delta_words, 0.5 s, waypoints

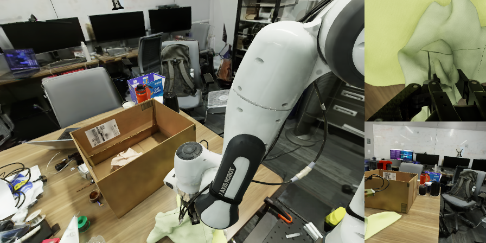R -2 675 325, 0 100 0, 19 0 -98, 23. Camera 761, -3 59 80, 100 6 0

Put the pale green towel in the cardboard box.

R right 1 up 202 tipaway 0 close 23
